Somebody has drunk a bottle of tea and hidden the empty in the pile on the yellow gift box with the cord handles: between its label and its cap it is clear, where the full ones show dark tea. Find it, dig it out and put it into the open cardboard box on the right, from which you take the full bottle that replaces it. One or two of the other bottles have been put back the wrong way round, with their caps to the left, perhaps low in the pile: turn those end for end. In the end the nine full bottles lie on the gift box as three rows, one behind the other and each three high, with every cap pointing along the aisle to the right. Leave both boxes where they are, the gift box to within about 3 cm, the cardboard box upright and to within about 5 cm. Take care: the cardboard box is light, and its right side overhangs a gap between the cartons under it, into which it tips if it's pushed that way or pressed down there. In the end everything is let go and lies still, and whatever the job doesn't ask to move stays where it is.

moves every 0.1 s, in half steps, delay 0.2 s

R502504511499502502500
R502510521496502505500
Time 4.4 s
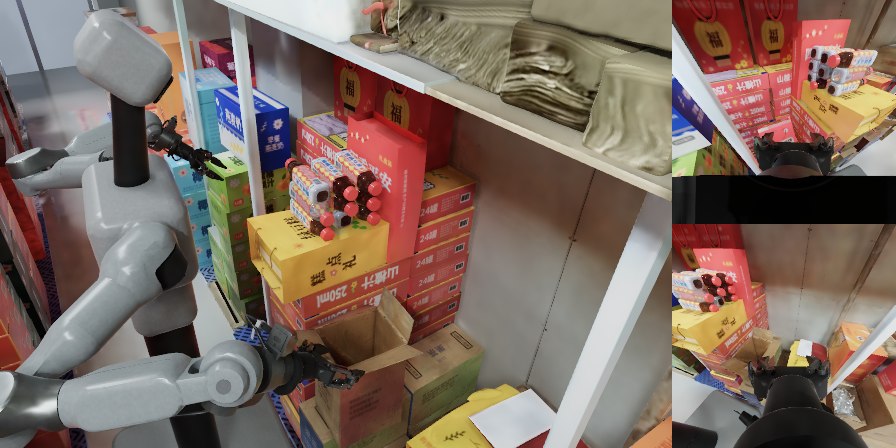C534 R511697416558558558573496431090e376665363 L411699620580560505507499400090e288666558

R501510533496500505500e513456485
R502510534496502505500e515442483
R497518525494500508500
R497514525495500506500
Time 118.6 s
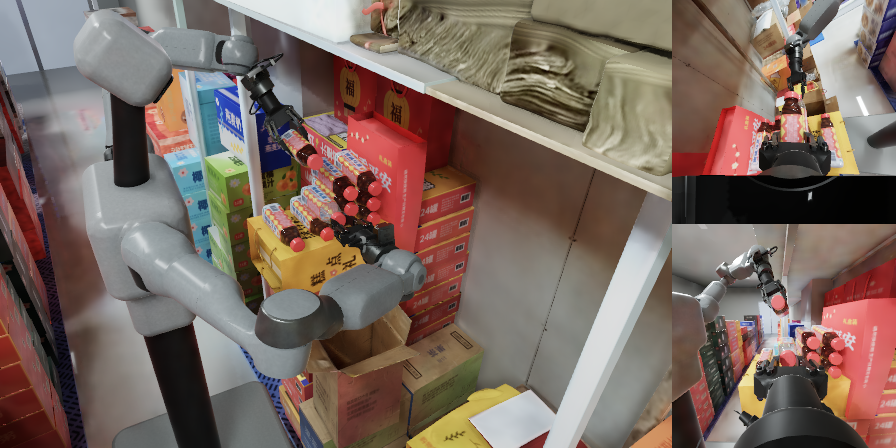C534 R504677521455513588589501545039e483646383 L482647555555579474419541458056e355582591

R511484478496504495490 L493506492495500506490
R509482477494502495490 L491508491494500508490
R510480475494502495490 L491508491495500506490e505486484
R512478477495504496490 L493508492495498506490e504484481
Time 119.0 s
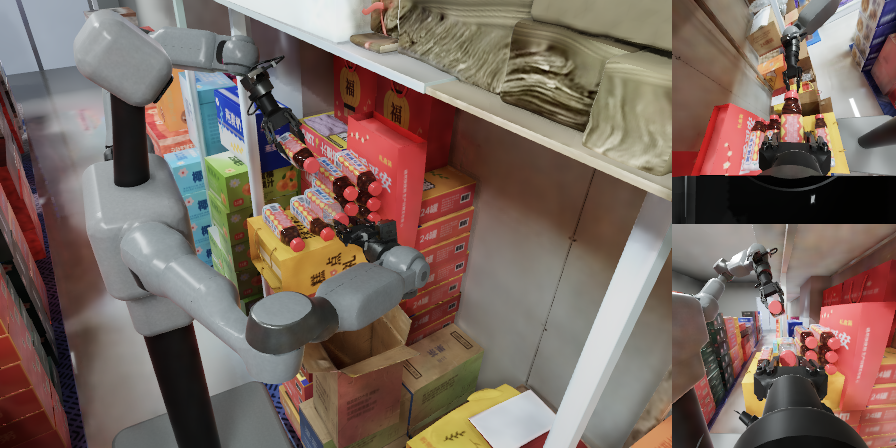C534 R506675516457518588590501544039e480644380 L479649553550582472417535456056e356581590

R512482474495504496490 L491508491495498506490
R512482474494504495490 L490508490494500508490
R513480475494504495490 L490510490494500508490
R510480480496502495490 L495508494495498506490
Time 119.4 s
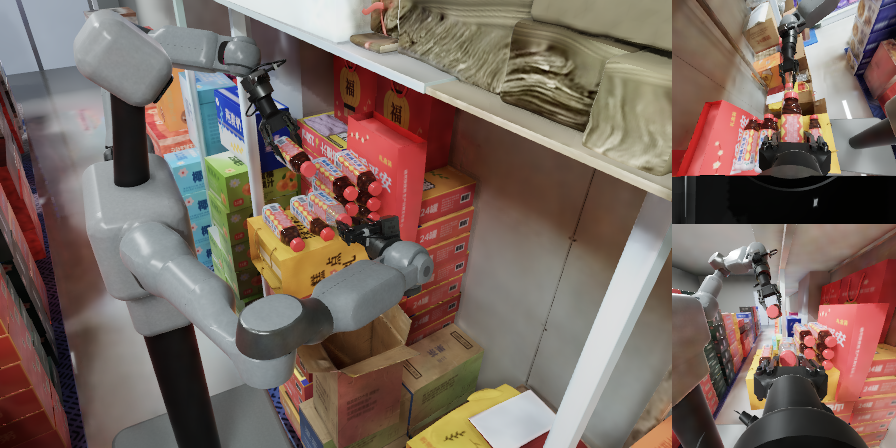C534 R508672511459524588591501542039e478644377 L476651551545584470416529454056e357579588

R510482480496502495490 L493508492495498506490e505486484
R512482477494504495490 L491508491494500508490e505484479
R513480475494504495490 L490508493495500506490
R512480474494504495490 L492508494494498505490
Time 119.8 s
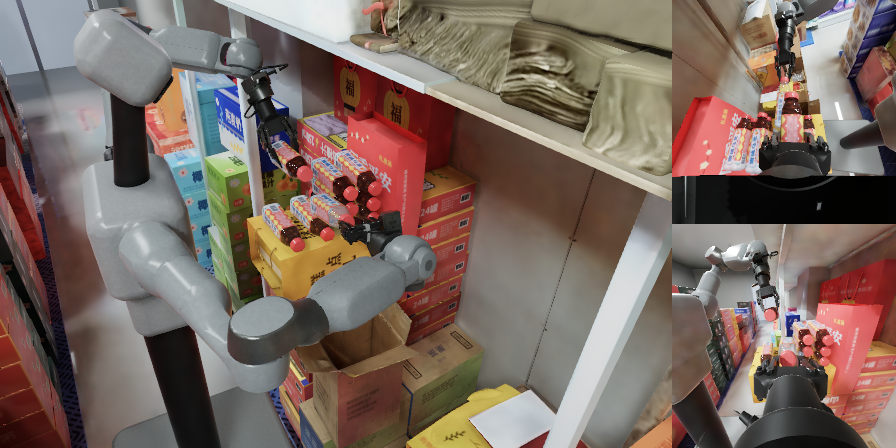C534 R510670506461529588591501541039e475643374 L473653550540586468415522452056e358577586

R513480475494504495490 L490510490494498508490
R513478475494504495490 L487512488494500508490e511488485
R513480475494504495490 L488512489494500508490e510486483
R514482478495504496490 L490508493495500506490
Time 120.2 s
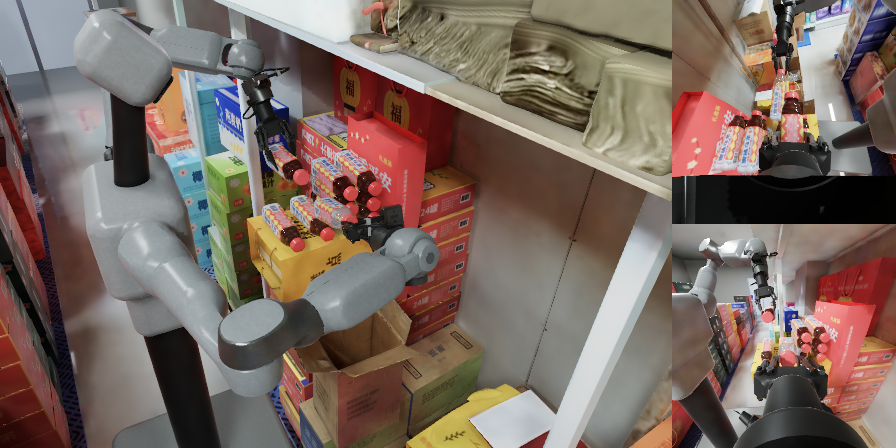C534 R512667501463534586592501539039e473642372 L471655548535587465414515451056e359576585

R514484478494504495490 L491514491497500508490
R514486478492504494490 L491522491497500508490
R515484476492504494490 L491526491496500509490
R515486476490502493490 L490528490497498510490e519488484
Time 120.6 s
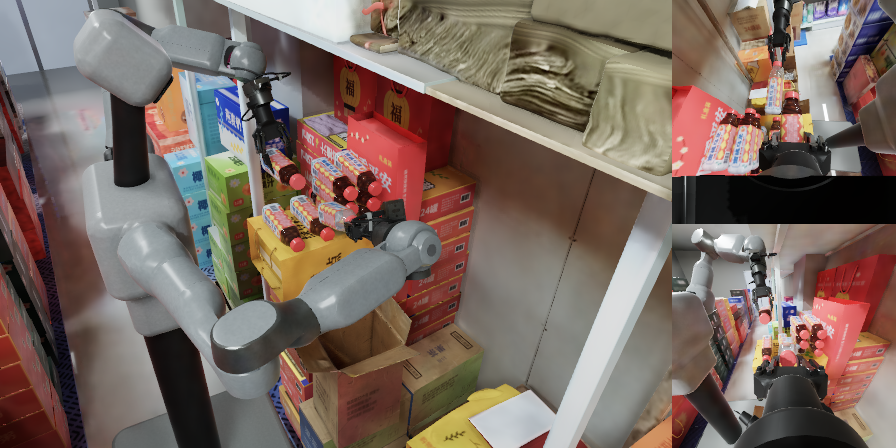C534 R514665497466540585593501537039e471642371 L468658547530588464414509450056e361574582

R515486476490502493490 L488528489499498509490e518486479
R515484479492502494490 L488528489499500509490
R512486484494502495490 L491522491497500508490
R510494490492502494490 L496524495499500504490
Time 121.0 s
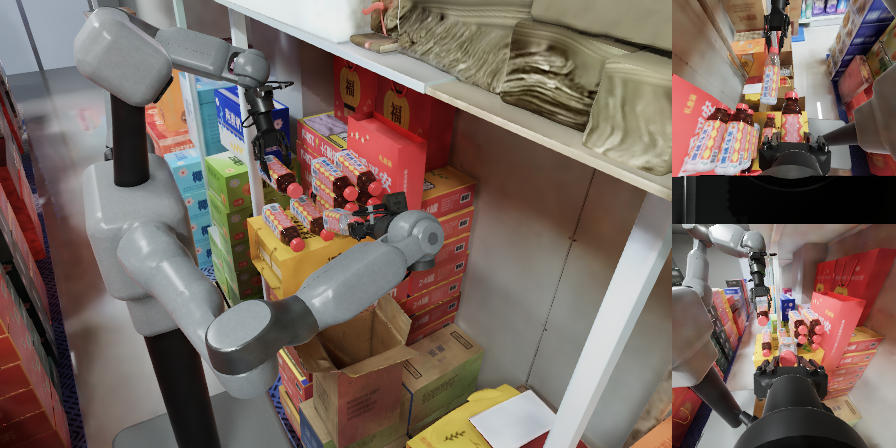C534 R516664492468547583593500536039e471641371 L466663546525590463414503449056e363573580

R506500495490500493490 L500528497502500504490
R507502498490498493490 L500532497503500502490e520490483
R508502496492498494490 L500532497503500502490e520490483
R508502496492498494490e505478506 L498530496503502502490
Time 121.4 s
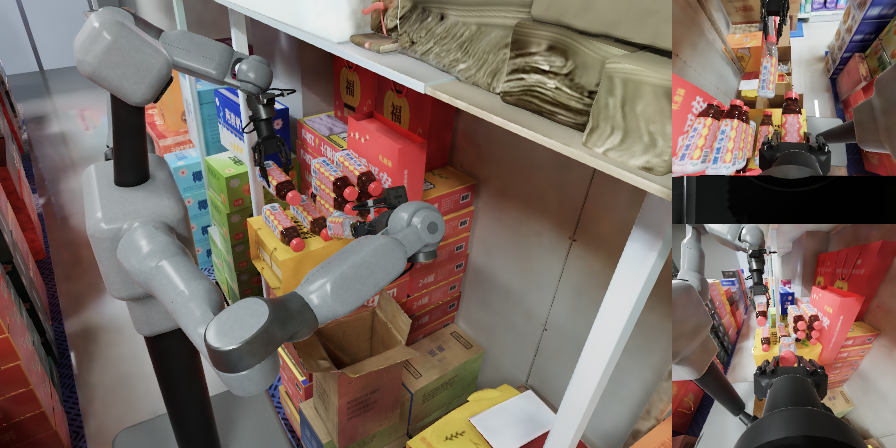C534 R517664489471554579594499535039e471640371 L465668545522591465414500449056e367572579

R508504496490498493490e504476508 L501530496503502502490
R507502498492498494490 L501526496
R506508502490496493490 L500526497502500504490
R506520505489496492490 L500530497e521496491
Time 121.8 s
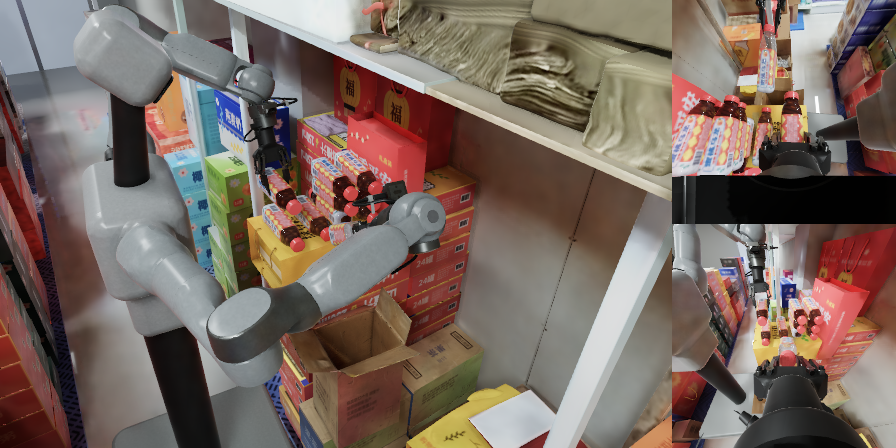C534 R519666488471560575593498537039e472637373 L465674545520593468414501449056e370570577

R504520508489494492490 L501532496502502501490
R504522508487494491490 L500532497502500501490
R503520510489494492490 L500528497
R503520510489494492490e510470517 L500524497500500503490
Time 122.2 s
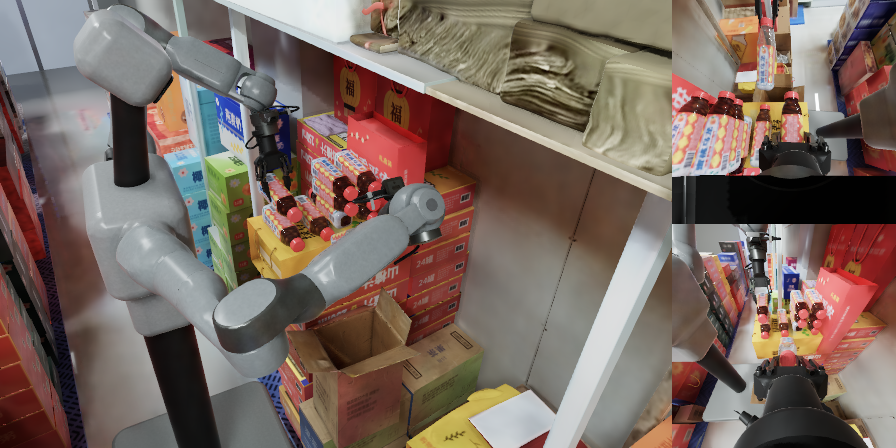C534 R520670488473567569591496540039e474634375 L465679545518594470414501449056e374570576

R503524510487494491490e510466520 L501522496
R503524510485494489490 L501522496
R503524510485492489490 L501522496
R501518508489494495490 L499516494
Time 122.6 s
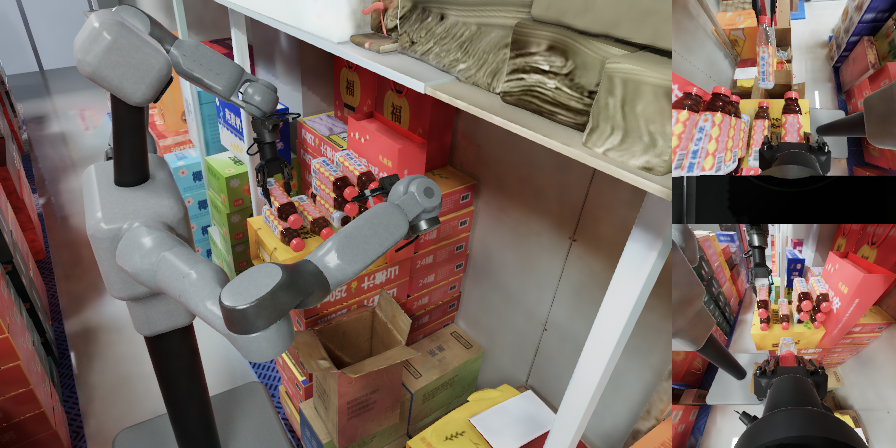C534 R521674489474573563590495544039e476630378 L465683545517594471414500449056e376570576

R501518508489494495490 L501512496
R504524508487494491490 L501510496
R503528510487492491490e508462526 L501510496
R502528511486492492490e509458529 L501510496
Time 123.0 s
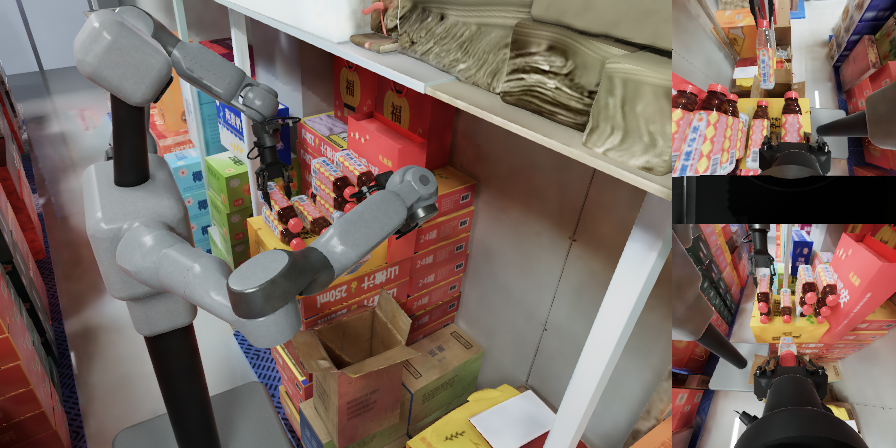C534 R521679491476581554587493549039e479626382 L465686545517594471414500449056e378570576

R502516507488496493490 L501506496
R504516508489496492490 L500504497498502499514
R504524508487494491490 L501502496498502499510
R502528511487492491490 L501502498498500499508
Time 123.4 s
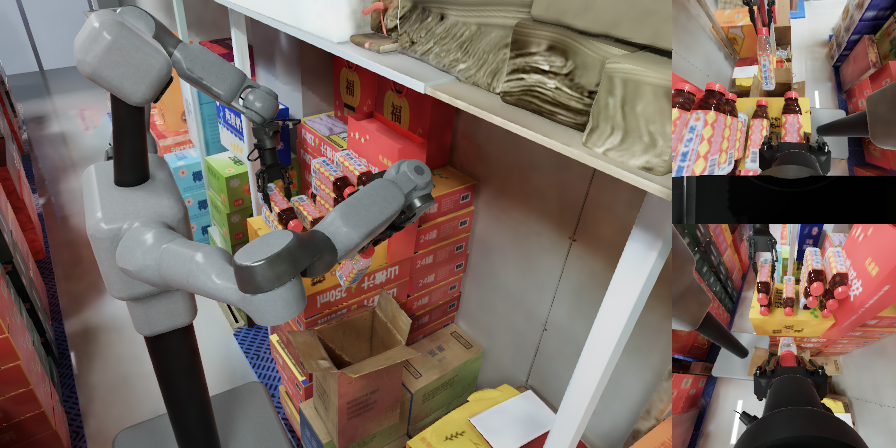C534 R522684492477586547585494553039e481621386 L465688545517594471414500449056e379571577

R502528511486492492490e507460535 L500504497
R500520507489494495490e502460528 L500504497
R504518505489496492490 L497504498
R504522508489494492490
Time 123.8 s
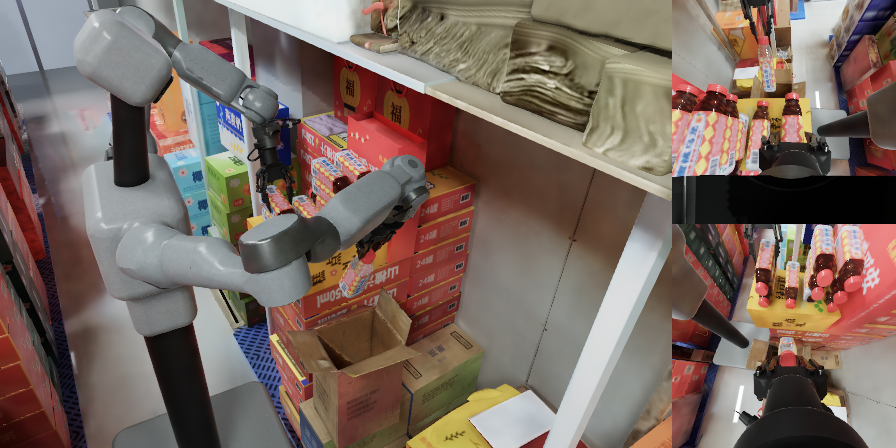C534 R523690493480590538582494557039e482616391 L465687545518594471414501449065e378571577

R501528508486492492490
R502530511485492489490e507464542
R500522510489494492490e501464536
R498520506489496495490 L500494500
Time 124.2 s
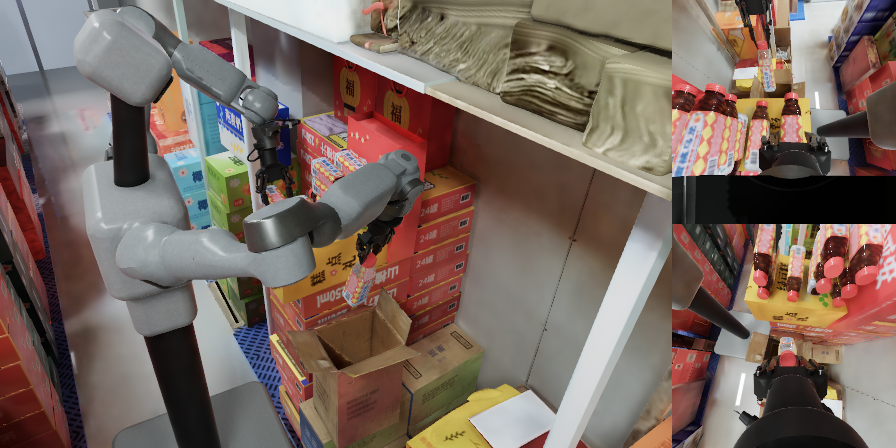C534 R524695494485595529579494561039e484611397 L465688545518594471414500449065e378571577

R501522508492496494490 L500486500
R501530508492496494490 L502482501
R499532509491496496490e504480535 L504480501
R497532508489496495490e505476538 L504480501
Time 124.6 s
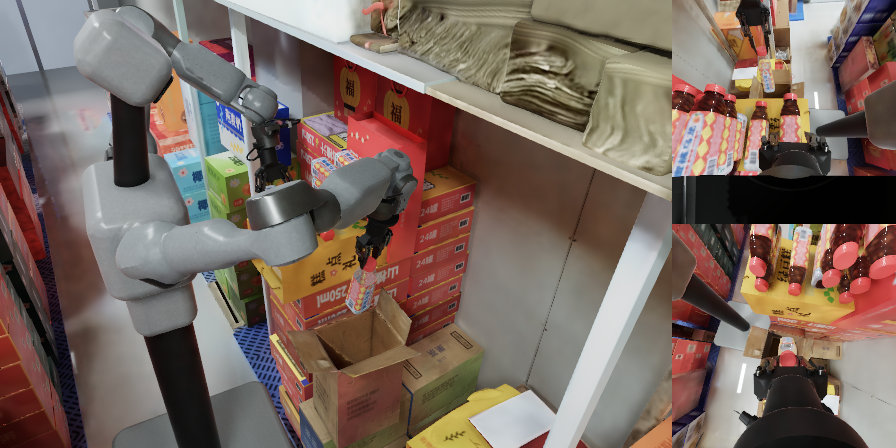C534 R524699495489597522577495564039e485606403 L465687545517594470414500449065e378571577

R500528507489496495490 L504480501
R500524507492496494490 L503482502
R500528507494496495490 L506480505
R495530506495498496490 L511476505
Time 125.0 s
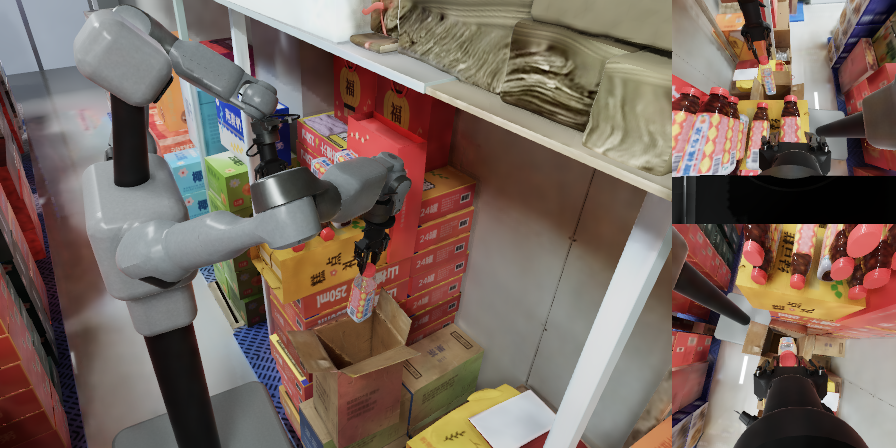C534 R524704496491598516576496565039e485604409 L465684545517594470414500449065e376570576

R495532506494498498490 L514474508
R495532506494498498490e506492529 L514474508
R497532508494498495490e506492529 L513476509
R495530506494498495490 L513476509
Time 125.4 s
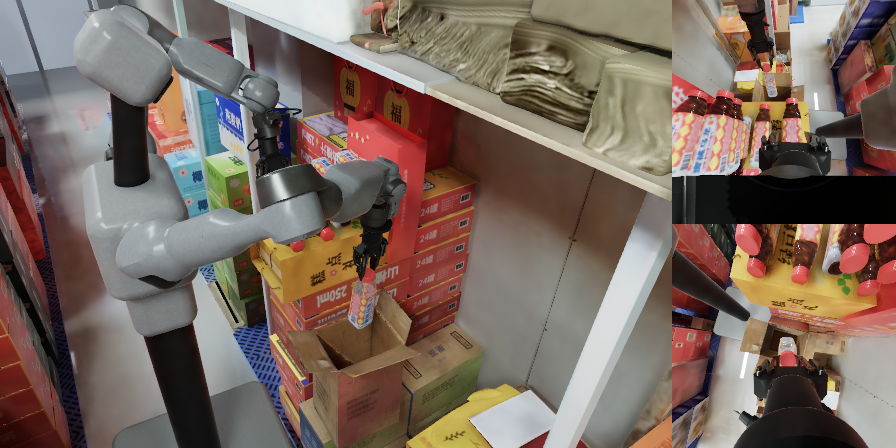C534 R524711498493599512575497567039e487604413 L466680545517594470414499449065e376570575

R494530508494498498490 L513476509
R495528506 L512478507
R498528506497498498490 L516480509
R501528506 L519480511
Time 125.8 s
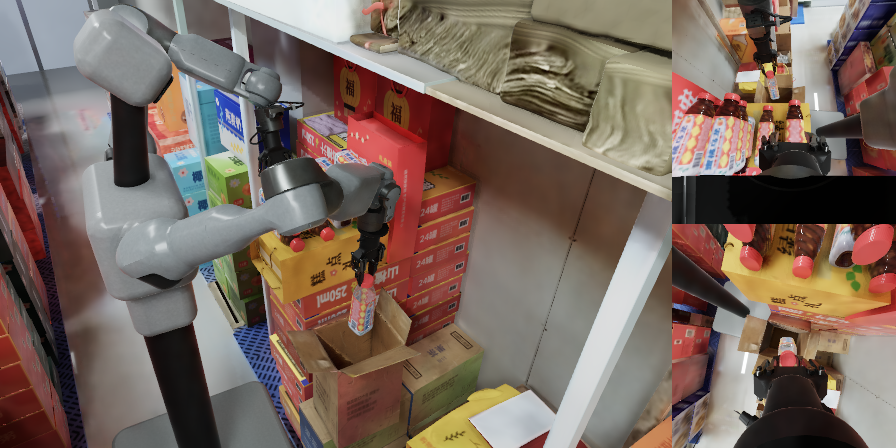C534 R523716499495600508574498567039e488603418 L468676546517594470414499449065e376569575

R495532506497500498490 L521482513
R495532506495500496490 L521482513
R492530507 L519484511
R494528505496498499490 L519484511
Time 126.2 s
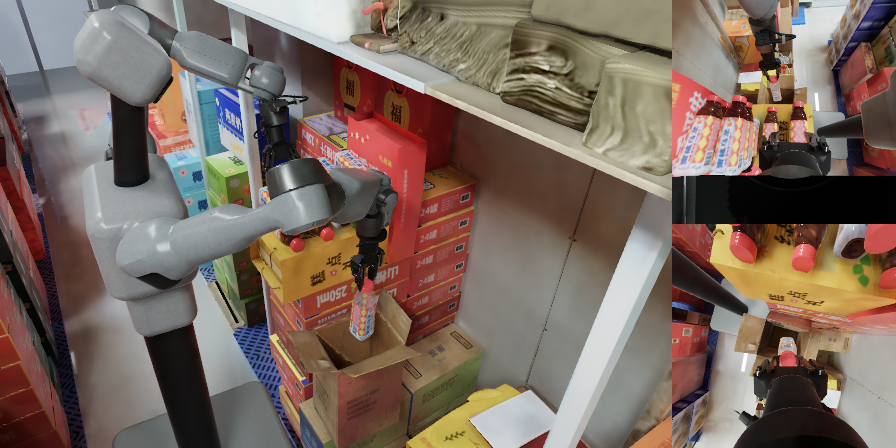C534 R523722500497600506574498567039e490605420 L471672548517594470414500449065e377569574

R495526504 L516486509
R498522506 L516486509
R501520506497500498490 L514488508
R502512504 L510492507
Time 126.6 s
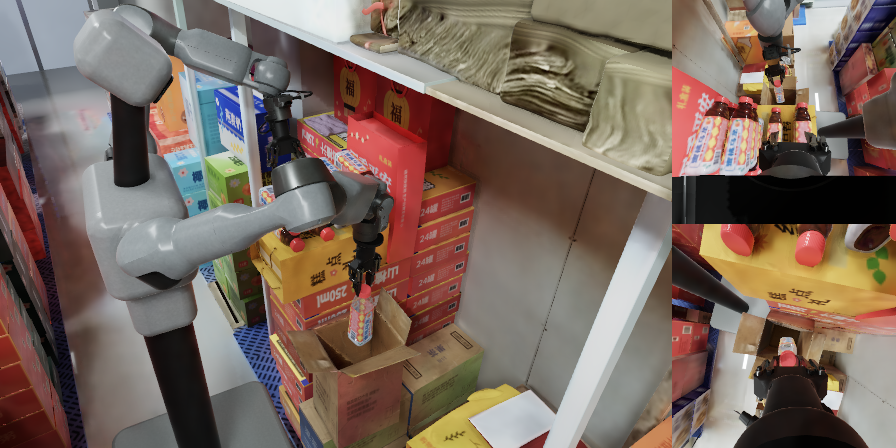C534 R522727500497600504573499568039e491606424 L474670550518594470414500449065e379569574

R499512504 L508492506
R501514506 L509492504
R499514504e501496516 L511492505
R499512504e500494517 L508492506
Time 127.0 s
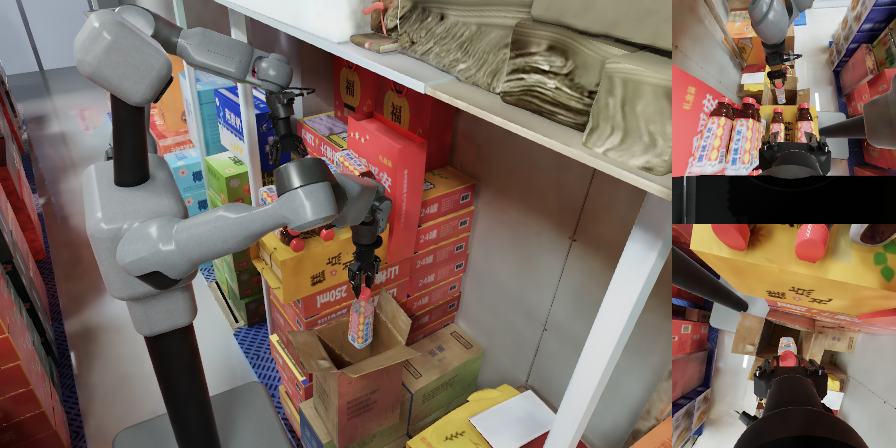C534 R522729501498600503574499568039e492607426 L475668551518594470414500449065e380569574

R500510503497500498490 L508492506
R501508506 L506492505
R501510506 L506494505
R499510504 L508494503
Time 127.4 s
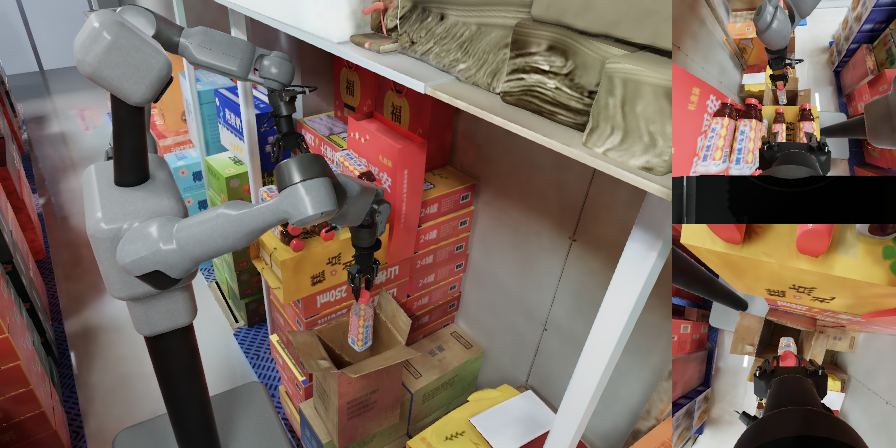C534 R522732501499600502574500568039e492606428 L477667552518594470414500449065e381569574

R499510504 L508494503
R499510504 L506492505
R499510504 L506492505
R499510504500500497490 L506494505
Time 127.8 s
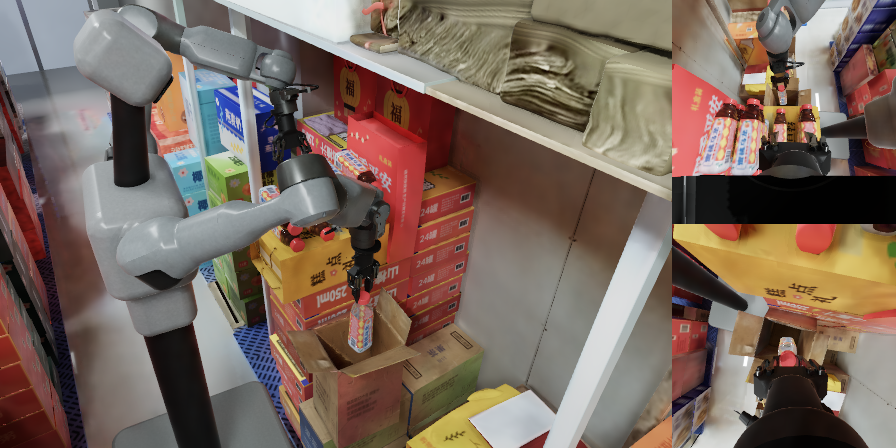C534 R522734501499600501574500568039e493607429 L478666552518594470414500449065e381569573

R499510504e498494516 L506494505
R495510504e499494519 L508494503
R498508503 L509494504
R499504504 L505494504
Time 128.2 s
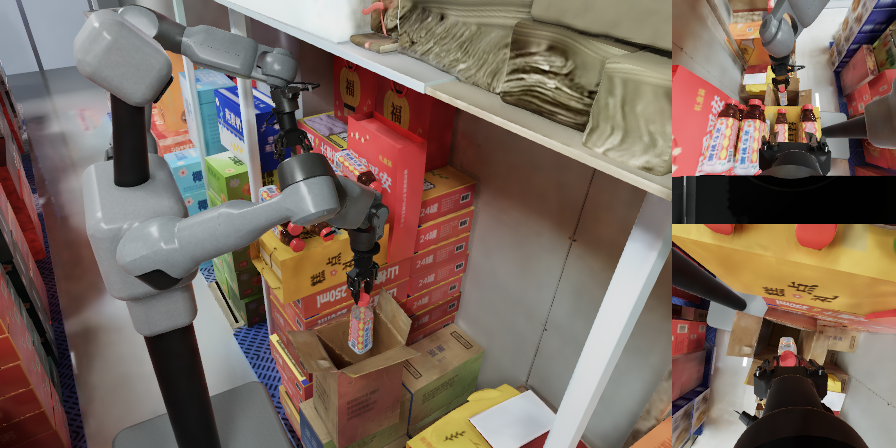C534 R522736502500600501574499567039e493607430 L479665553518594470414500449065e382569573

R498502503 L503496502e501504508
R498502503 L502498501e500504507
R498502503
R498502503 L502496501
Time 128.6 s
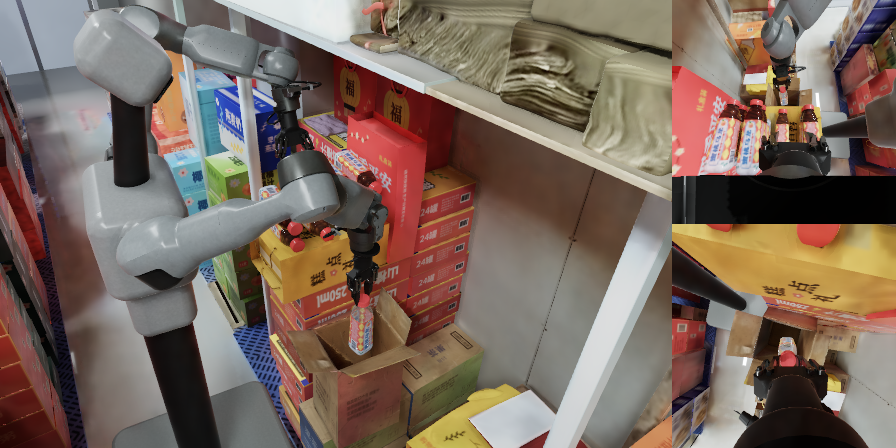C534 R522736502500600501574499568039e493607432 L479665553518594470414500449065e382570574

R498502503
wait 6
R500512500497500500490
R499524502
R500530503
R502530501
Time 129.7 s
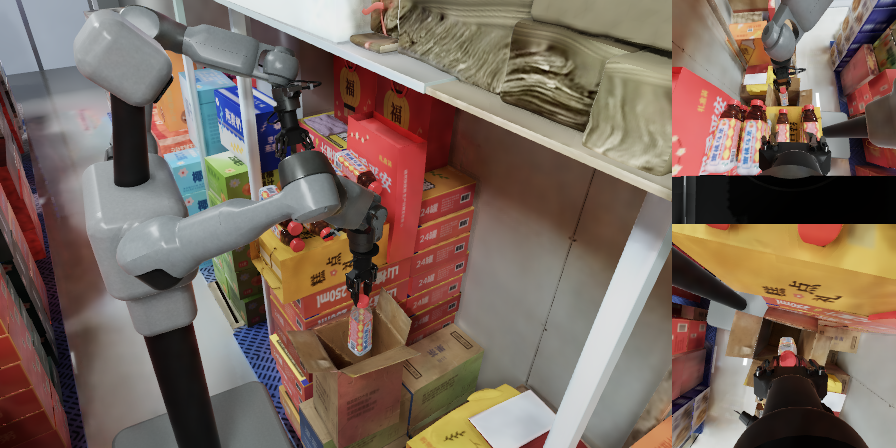C534 R521738502500600500573500568039e493608433 L480664553518594470414500449065e382570574

R503524500
R501524498
R504526498
R504530498
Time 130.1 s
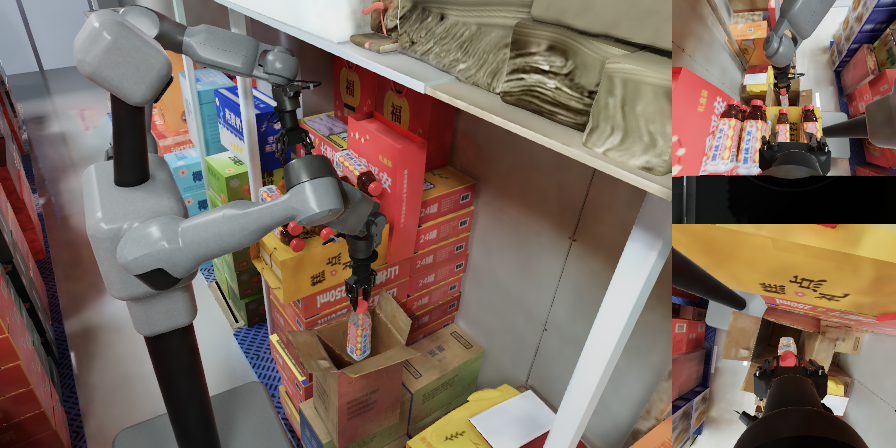C534 R521743503500600500573500568039e495610435 L480664553518594470414500449065e382570574

R504532498e504508518
R501532498e503506520
R502530497
R501530498
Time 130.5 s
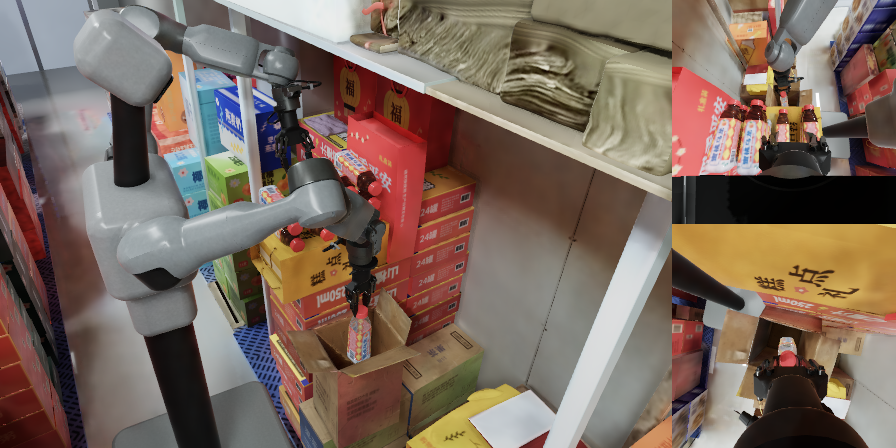C534 R521749503500600500574500568039e496613437 L480664553518594470414500449065e382570574

R501524498
R502524497
R504528498
R504532498
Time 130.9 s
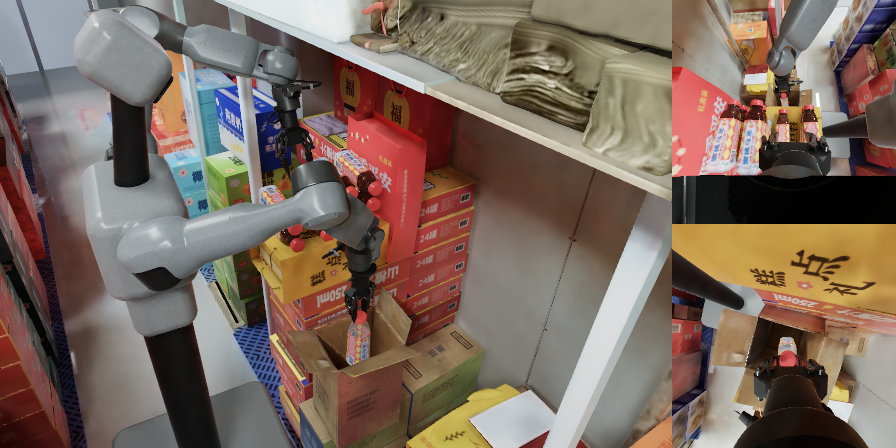C534 R521754503500600500574500568039e497616439 L480664553518594470414500449065e382570574

R502532497
R504530498
R502530497
R504530498
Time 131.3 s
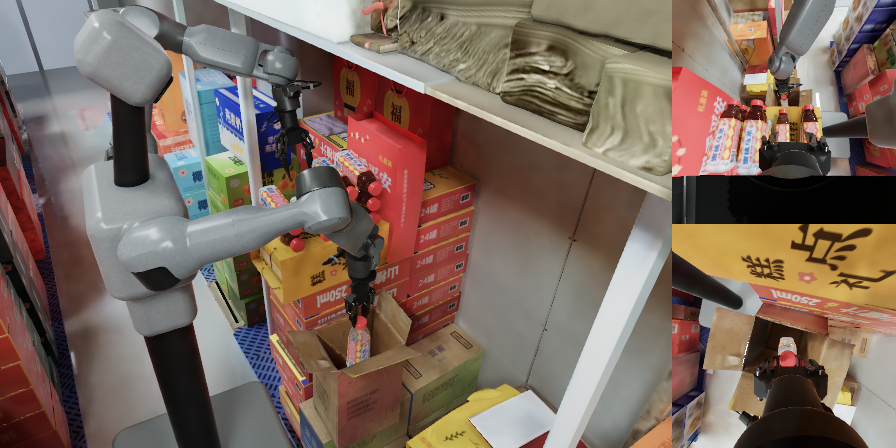C534 R521760504500600500574500568039e499619441 L480664553518594470414500449065e382570574

R502526497
R502526497
R504528498
R505532496e503514517
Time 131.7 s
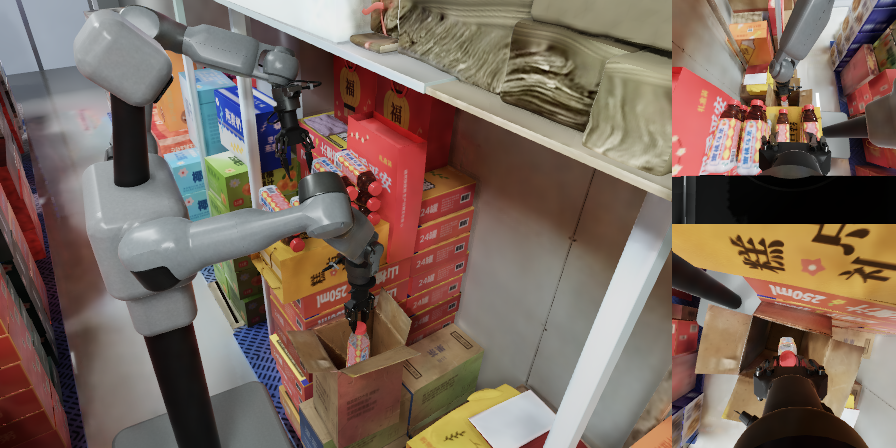C534 R520765504500600500574500568039e500623443 L480664553518594470414500449065e382570574

R505532496e503514517
R504530495
R502530497
R502532497
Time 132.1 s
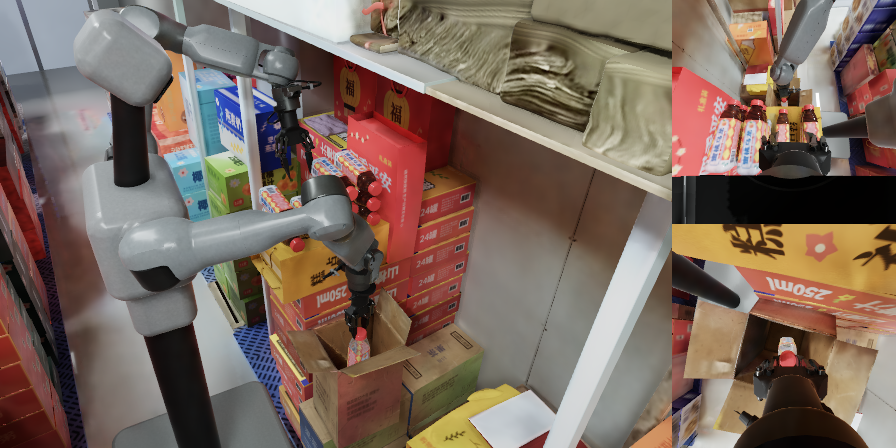C534 R521771504500600500574500568039e500626445 L480664553518594470414500449065e382570574

R502526497
R502526497
R504528498
R502530497
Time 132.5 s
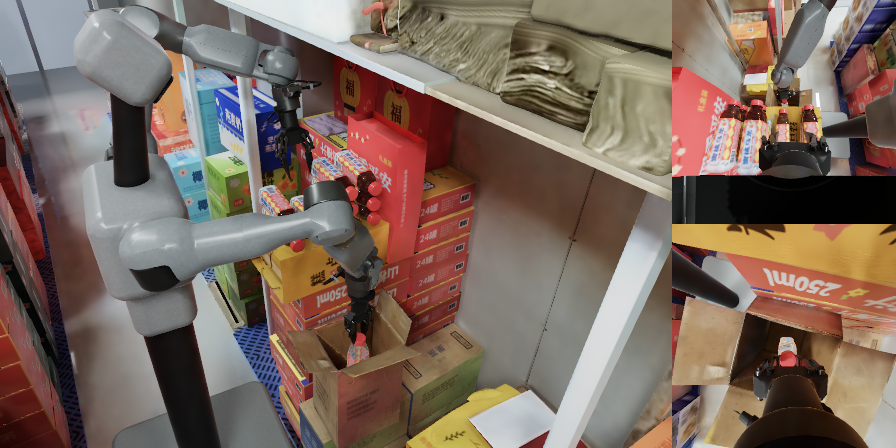C534 R520777504500600500574500568039e501630447 L480664553518594470414500449065e382570574

R504530495
R505532496
R505532496
R502532497
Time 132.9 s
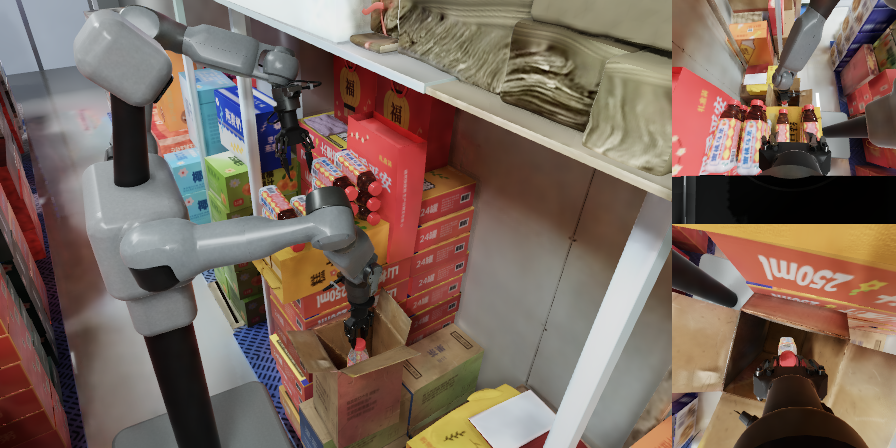C534 R521783504500600500574500568039e502634449 L480664553518594470414500449065e382570574

R502524497
R502524497
R506528499
R504532498
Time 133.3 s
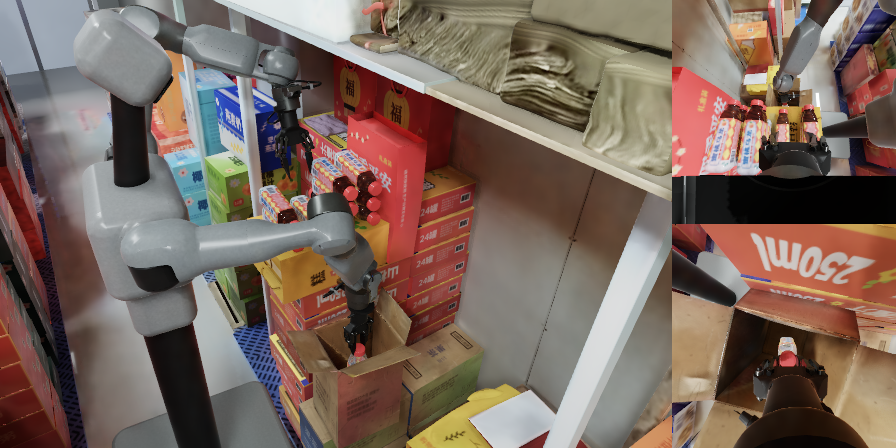C534 R520788504500600500574500568039e502639450 L480664553518594470414500449065e382570574

R502530497
R504530495
R505532496
R505522496
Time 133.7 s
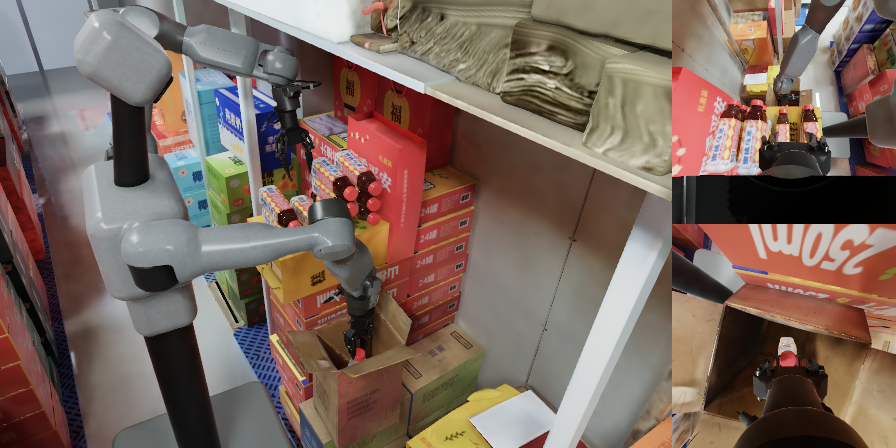C534 R520794504500600500574500568039e502643452 L480664553518594470414500449065e382570574

R502520497e502524494
R504524498e502528494
R502530497
R504532495
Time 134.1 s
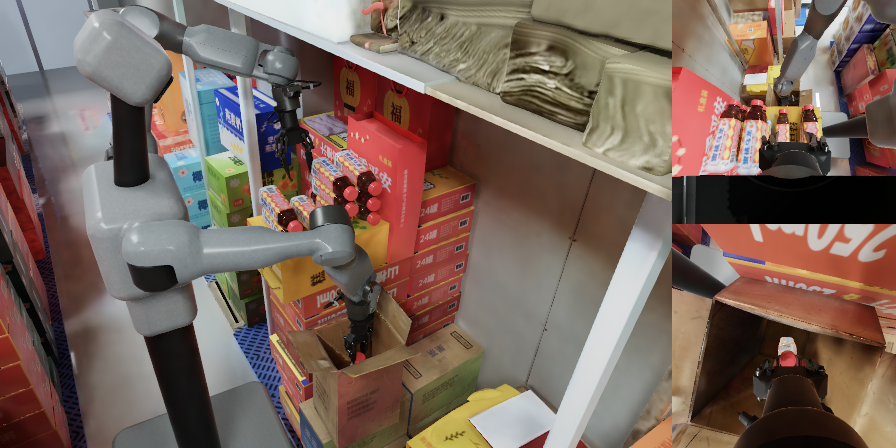C534 R521798504500600500573500568039e502648452 L480664553518594470414500449065e382570574

R504524498
R503524500
R504526501
R503526500
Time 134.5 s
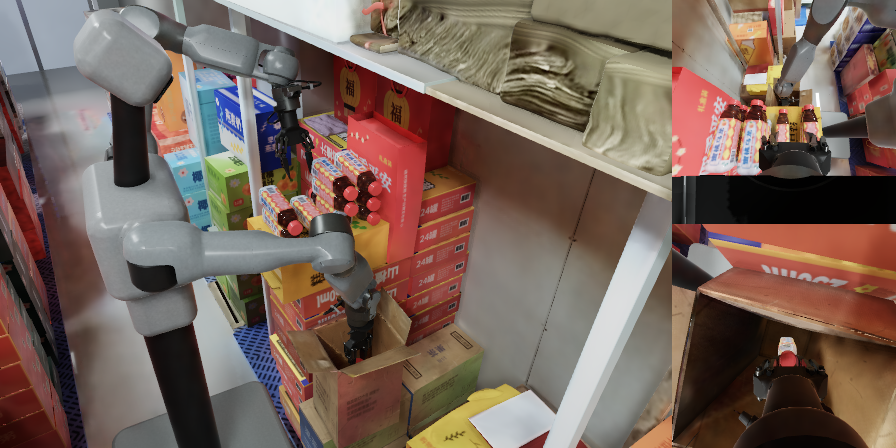C534 R521804503500600500574500568039e502653453 L480664553518594470414500449065e382570574

R503522500
R504516501
R504508501501500498525e500514493
R504504501501500498525e500508490
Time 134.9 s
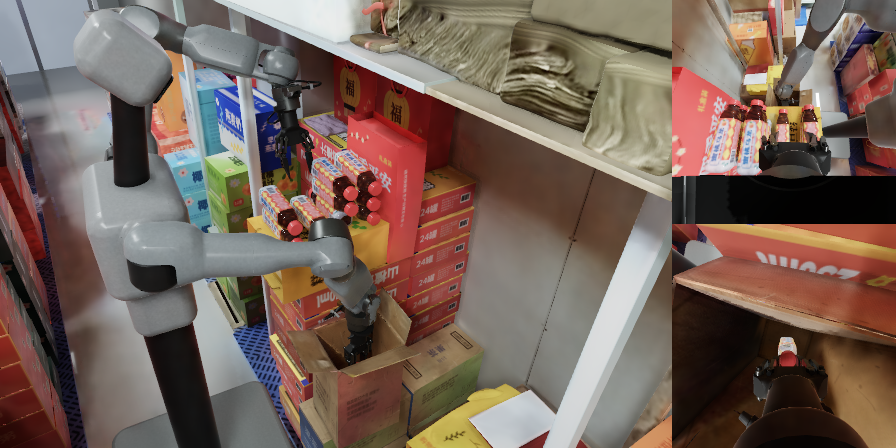C534 R521809503500600500574500567039e501656454 L480664553518594470414500449065e382570574

R502502497500500500519
R504500495500500500505
R505500496
R505500496
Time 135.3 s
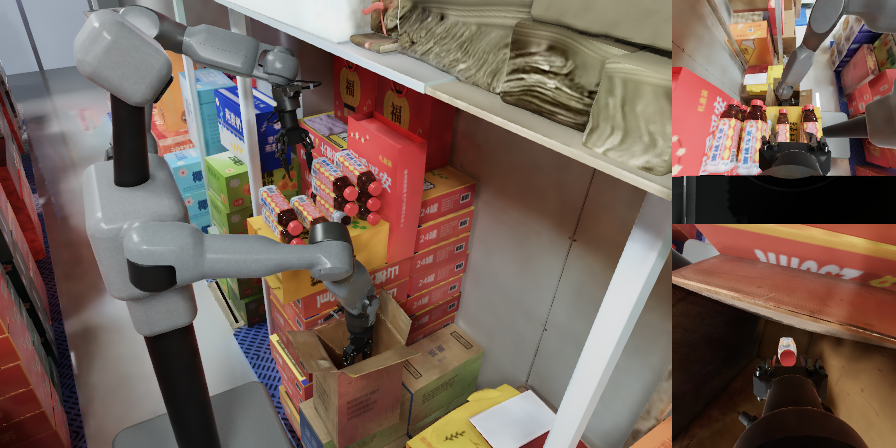C534 R520809504500600500574500568062e501658454 L480664553518594470414500449065e382570574

R504500498
R504474498
R501450498
R504416501
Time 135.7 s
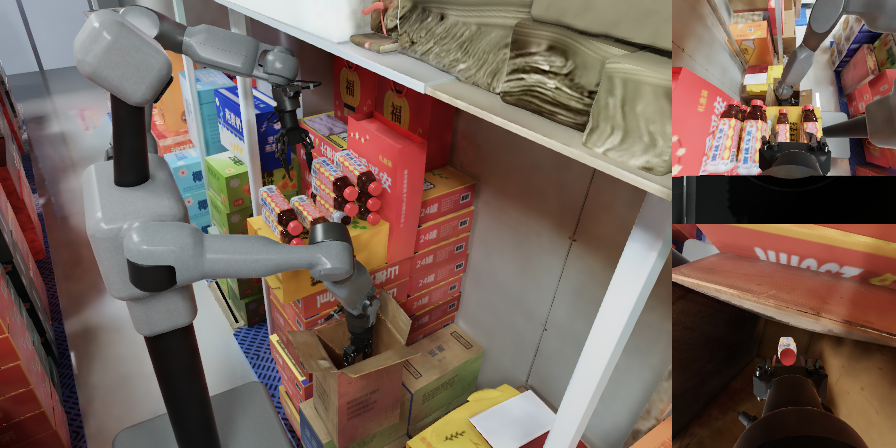C534 R521809503500600500574500568062e501658453 L480664553518594470414500449065e382570574

R502398501
R505388504
R505386504
R505386504
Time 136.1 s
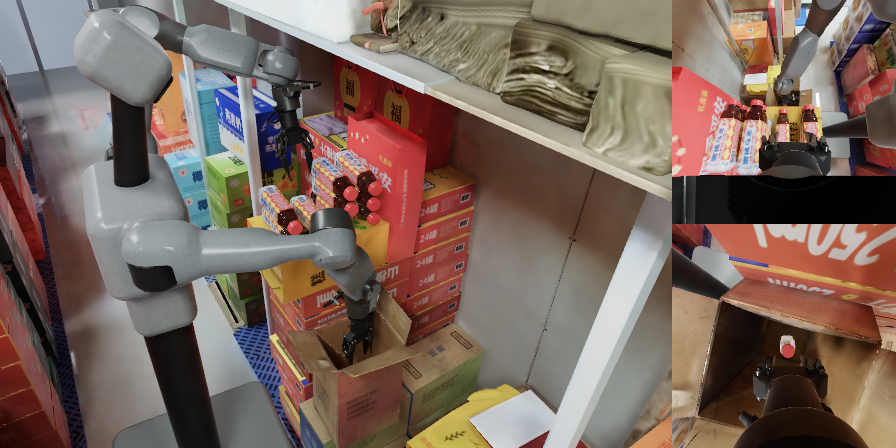C534 R520796503500600500573500568062e503647449 L480664553518594470414500449065e382570574

R505386504
R502386504
R502386504
R504386505
